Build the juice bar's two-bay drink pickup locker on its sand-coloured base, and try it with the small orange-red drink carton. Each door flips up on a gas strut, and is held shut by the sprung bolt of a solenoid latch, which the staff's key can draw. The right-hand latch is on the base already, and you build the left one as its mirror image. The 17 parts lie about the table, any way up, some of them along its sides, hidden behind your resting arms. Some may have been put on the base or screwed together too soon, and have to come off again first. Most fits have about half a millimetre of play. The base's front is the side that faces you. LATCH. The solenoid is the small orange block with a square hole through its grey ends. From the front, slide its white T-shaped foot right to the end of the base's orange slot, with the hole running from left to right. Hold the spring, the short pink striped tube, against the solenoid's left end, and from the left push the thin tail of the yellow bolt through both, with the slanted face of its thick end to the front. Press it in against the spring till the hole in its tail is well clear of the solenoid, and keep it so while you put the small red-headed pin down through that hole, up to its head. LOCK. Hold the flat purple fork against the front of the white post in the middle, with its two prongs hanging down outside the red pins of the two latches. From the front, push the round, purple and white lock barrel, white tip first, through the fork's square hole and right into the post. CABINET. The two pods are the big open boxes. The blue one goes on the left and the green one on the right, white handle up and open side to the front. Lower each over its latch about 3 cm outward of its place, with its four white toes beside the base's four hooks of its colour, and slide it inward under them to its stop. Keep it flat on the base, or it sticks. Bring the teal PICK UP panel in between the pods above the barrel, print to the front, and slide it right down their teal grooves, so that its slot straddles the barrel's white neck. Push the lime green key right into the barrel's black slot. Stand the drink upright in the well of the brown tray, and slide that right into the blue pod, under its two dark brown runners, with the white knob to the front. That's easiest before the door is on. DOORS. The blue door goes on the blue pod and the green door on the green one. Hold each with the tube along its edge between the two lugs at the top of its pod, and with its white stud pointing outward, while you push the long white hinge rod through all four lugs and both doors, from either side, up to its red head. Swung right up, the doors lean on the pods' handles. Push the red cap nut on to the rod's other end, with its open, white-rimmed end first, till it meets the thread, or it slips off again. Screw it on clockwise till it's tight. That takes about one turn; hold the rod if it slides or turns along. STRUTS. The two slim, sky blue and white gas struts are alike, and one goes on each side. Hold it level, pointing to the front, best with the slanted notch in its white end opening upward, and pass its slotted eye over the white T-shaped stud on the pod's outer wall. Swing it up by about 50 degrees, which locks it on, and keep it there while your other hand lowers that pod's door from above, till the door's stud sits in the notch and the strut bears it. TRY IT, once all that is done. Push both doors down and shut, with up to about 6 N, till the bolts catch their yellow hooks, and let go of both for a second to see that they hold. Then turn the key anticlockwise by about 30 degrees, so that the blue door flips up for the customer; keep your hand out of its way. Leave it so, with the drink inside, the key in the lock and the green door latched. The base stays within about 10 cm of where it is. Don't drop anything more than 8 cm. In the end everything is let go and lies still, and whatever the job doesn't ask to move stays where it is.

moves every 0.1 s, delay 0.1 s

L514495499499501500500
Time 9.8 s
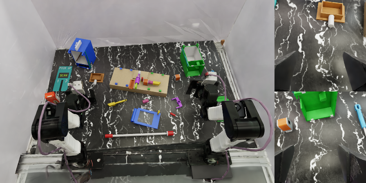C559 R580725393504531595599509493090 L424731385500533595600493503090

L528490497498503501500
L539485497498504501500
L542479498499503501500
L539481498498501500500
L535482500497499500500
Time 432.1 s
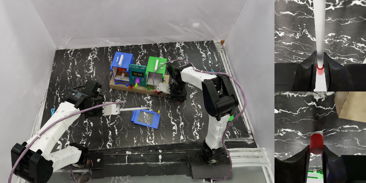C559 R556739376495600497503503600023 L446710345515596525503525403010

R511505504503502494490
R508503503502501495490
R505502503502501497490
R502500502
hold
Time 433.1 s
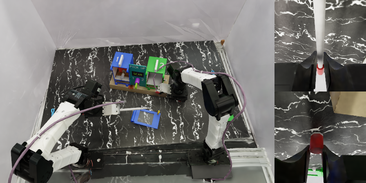C559 R559740377500600501505499600024 L446710345515596525503525403010

R499500499499500500526 L483494527506482490490
L484493531507481488490
L488493532508481486490
L489494533508481485490
R499484498 L490495533508481485490
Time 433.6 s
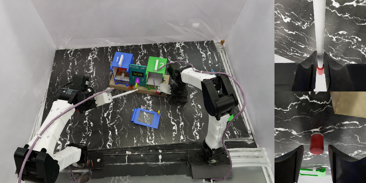C559 R559740377501600501505499600051 L436708354515592537529532410010

R498469497 L490494534508482485490
R498469499 L496495526506488488490
R494466496504503503500 L495494527507487488490
R492466490507506504500 L493494529507486487490
R490469483509509506500 L489493533508482486490
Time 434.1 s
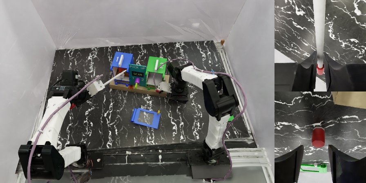C559 R559736377501600499507500600051 L430706363517586548552534422010

R489476477509510507500 L485492537509480485490
R485484471508512508500 L487491538510480485490
R482488472509514509500 L487490538510480485490
R478487471512517512481 L486489539511480485490
R475485470515519513481 L485489539511479485490
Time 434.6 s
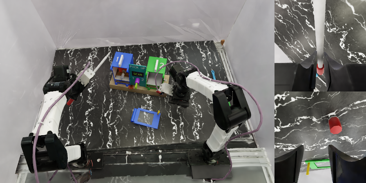C559 R558729366498600507521494598049 L422705373513580559575531442010

R474483469516521515485 L484489539511479485490
R473483470517523515500 L484489540512479485490
R475485473517524515500 L483488540512479485490
R476487474517525514500 L482488541512479485490
R478488479516525514500 L479486544512480487490
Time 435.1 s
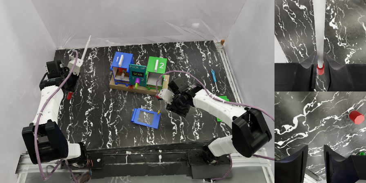C559 R551725351488597523544484589032 L415703385507572569592523468010

R479488484516525513500 L476485547511481489490
R484490491513521511500 L478486541510485492490
R484491494513521511500 L476487540506493498490
R485492495514522512500 L475488540503502503490
R486493497513519511500 L478490535502505505490
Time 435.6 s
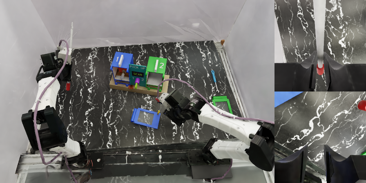C559 R545723341486591539566479573032 L405698400500565576598515487010

R484492498515520512500 L484496525498512509490
R483491500516522513500 L493502512495518511490
R481493501517524514500 L497502509493523513490
R480493503518526515500 L498503507492525513490
R481493509519528516500 L499506504491526514490
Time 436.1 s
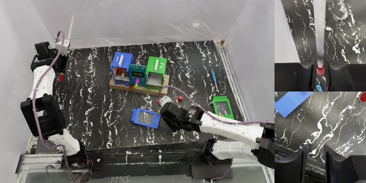C559 R540723336487584553581478555032 L400695408502567574592527473010

R481494512519528516500 L500508502490527514490
R481496516519528515500 L502509501490527514490
R482497519519528515500 L503509501490527513490
R481497522519527516500 L503509500490527513490
R479495525520527517500 L504509499490527513490
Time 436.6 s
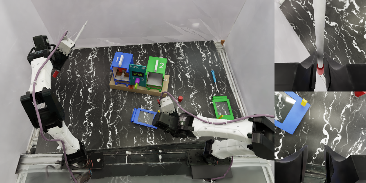C559 R535725338497574567595481526032 L398695411509575565576537447010

R478493526521526517500 L504509499489527513490
R475492527521525518500 L503510498489527513490
R472488528522524519500 L503510498489527513490
R471486528523524519500 L503512497489527513490
R472486527522523518500 L504511497488527513490
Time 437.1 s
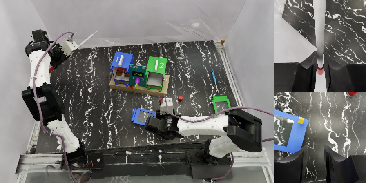C559 R531729345510563577599490495032 L396694412512582555552542426010

R476487524521521517500 L504511497489525513490
R483486519518516513500 L505511496490521510490
R490484513514510509500 L505512495489521511490
R494484509511505506500 L503511496489522512490
R495484506509502503500 L502511498488523513490
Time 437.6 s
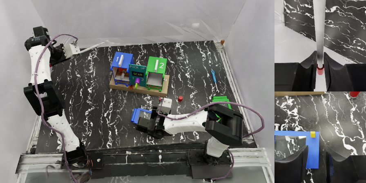C559 R525730350518554582597505476032 L395694414512588546528542413010

R495485505507501502500 L502512497487524513490
R495486505507500501500 L502513495487524513490
R495486505506500501500 L502513494487523513490
R495487504506500500500 L503513492487522512490
R497490503504500500500 L503511493488521511490
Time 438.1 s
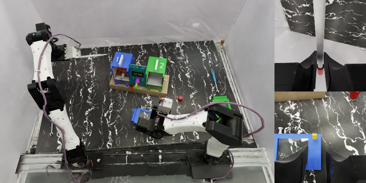C559 R525728350518552584597507475032 L394694415507592537503537407010

R499494502 L507512493489518509490
R501499500 L510512491490515507490
R501500500 L511512491491511505490
L510512493492508503490
L507511493493506501490
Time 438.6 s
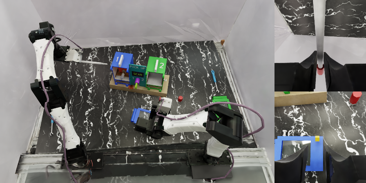C559 R524726351518549585597507475032 L395694415503595531485531406010

L505511494494504500490
L504511495494504500490
L504511495495503500490
L504510496495503500490
L503507497497502500490
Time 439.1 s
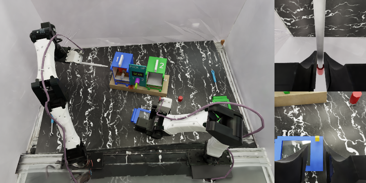C559 R524726351518549585597507475032 L396695414503596528482528406010

L503506497497501500490
L501504498
L501504498
L500503499
hold
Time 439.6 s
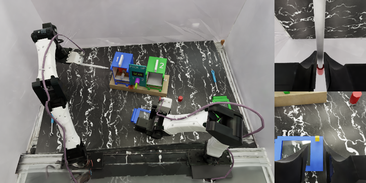C559 R524726351518549585597507475032 L397696414504597526480526405010

hold
hold
R501508505
R502513510
R502517512499500501500
R505520511
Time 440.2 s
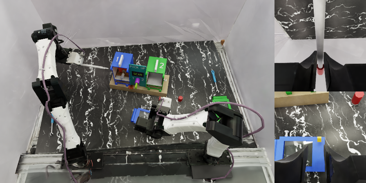C559 R523726352517548586597509476032 L397697413504597525480525405010

R505521509
R503521507
R503521506
R504520506
R504518504
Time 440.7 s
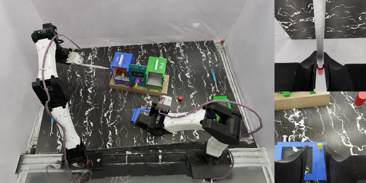C559 R523729356517548586596510475032 L397697413504597525480525405010

R505517504
R505518504
R506517503
R506516501
R505514500
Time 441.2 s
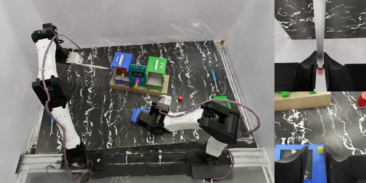C559 R524731358517548586596510475032 L397697413504597525480525405010

R505513499
R506513499
R506513498
R506512499
R503507499499500500468
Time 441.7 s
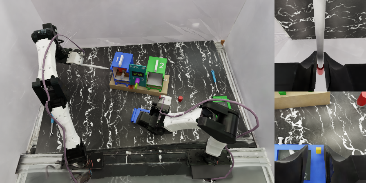C559 R524733358517549585597509476032 L397697413504597525480525405010

R500502500500500501468
R499499500500500501480
R499499500500500501492
R499499500500500501492
R499499500500500501492
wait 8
R500486500
R500474500
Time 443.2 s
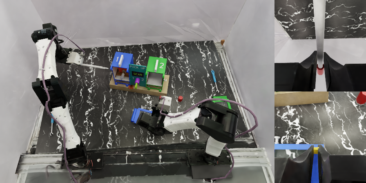C559 R525735357517550585597508476009 L397697413504597525480525405010

R500462500
R500453501
R499462502
R502477501501501497492
R504490500500501496492
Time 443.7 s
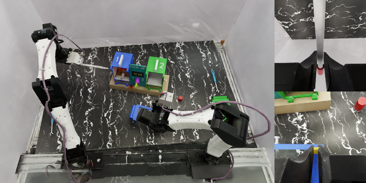C559 R524724357515551585596512476009 L397697413504597525480525405010

R504494501500501496492
R501493502
R499492503
R499493503
R499495502
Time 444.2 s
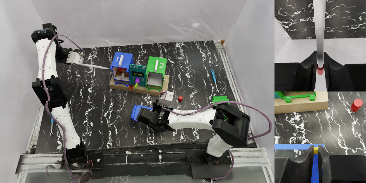C559 R525723357516551584597509476009 L397697413504597525480525405010

R501498502
R502499501
R501499502
R500499502
R500499502
hold
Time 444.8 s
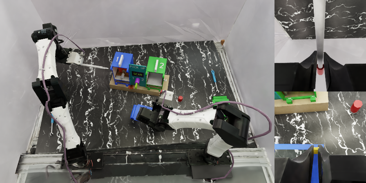C559 R525722357517551584597508476009 L397697413504597525480525405010

hold
hold
hold
hold
hold
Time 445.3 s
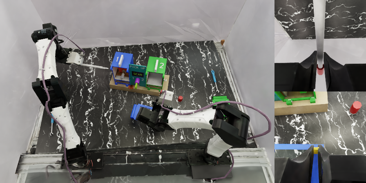C559 R525722357518550585597508475009 L397697413504597525480525405010

R490486504504494496492
R481472508507488492492
R473459512510483488492
R469452514511481486492
R468448514512479485492
R467445513512478484492
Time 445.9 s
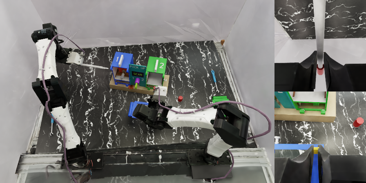C559 R520714362512542590599499487009 L397697413504597525480525405010

R466443513513477484492
R465440513513477485492
R464440513513477485492
R463440513513476486492
R461442512513475486492
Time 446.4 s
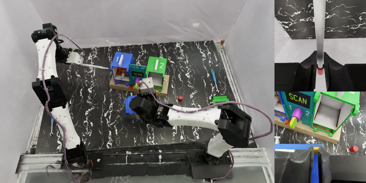C559 R509697368498527596597477509009 L397697413504597525480525405010

R460445512512474487492
R458448511512473487492
R458450512513472487492
R458455513513472486492
R458460514513472485492
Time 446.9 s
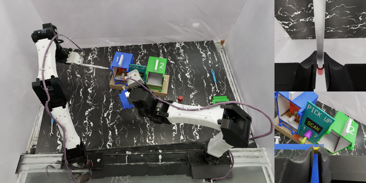C559 R499682372481518596588460525009 L397697413504597525480525405010

R455464513513472484492
R455466512514471485492
R455467511514471485492
R455468510514471486492
R455469510515471486492
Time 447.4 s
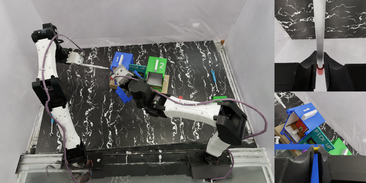C559 R488673379460514590568439540009 L397697413504597525480525405010

R454470509515471486492
R455474508515470486492
R455475507515470486492
R457478505515471487492
R458481503514472487492
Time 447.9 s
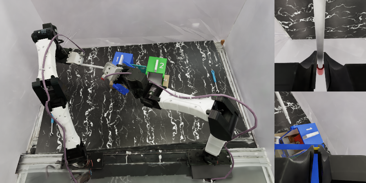C559 R476667386442512580546424545009 L397697413504597525480525405010

R461484501513473487492
R463486500513474487492
R466486499512476489492
R468486498511477490492
R470486496511478491492
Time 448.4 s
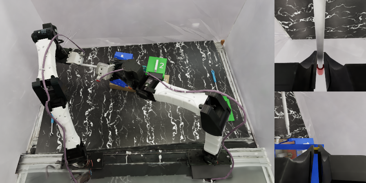C559 R468666390430514570527415545009 L397697413504597525480525405010

R472487496510479492492
R475487495510480492492
R476488495509481493492
R477488495508482494492
R478488495508483495492
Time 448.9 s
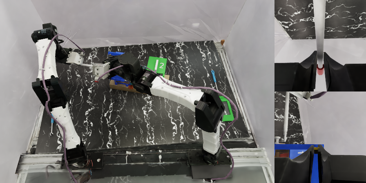C559 R461664393422518559510409541009 L397697413504597525480525405010

R481489497508484496492
R485490498507485496492
R488490498506486497492
R490489498505488499492
R492489497505489500492
